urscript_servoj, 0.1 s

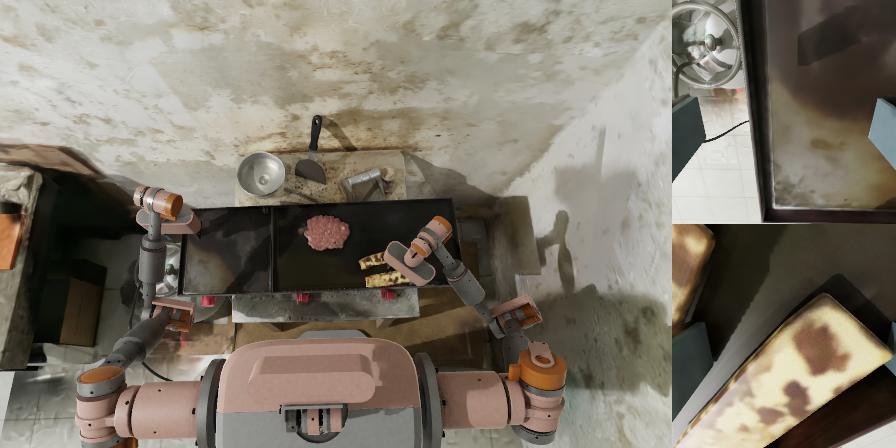R joints 128 -73 -124 -103 40 121 84, 333 -232 79, 1 3 -100, -64 -77 -3, 78. L joints -114 -84 104 -109 -12 132 -18, 454 421 156, 0 3 -100, -1 -100 -3, 78. Camera 53 -39 1324, 34 0 -94, -3 -100 -1
servoj([2.2282, -1.2774, -2.1656, -1.7960, 0.6944, 2.1099, 1.4667]) # right
rq_move(0) # right
servoj([-1.9977, -1.4683, 1.8072, -1.9037, -0.2179, 2.2998, -0.3139]) # left
rq_move(0) # left

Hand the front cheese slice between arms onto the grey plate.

servoj([2.2206, -1.2962, -2.1335, -1.7723, 0.6747, 2.1069, 1.5574]) # right
rq_move(40) # right
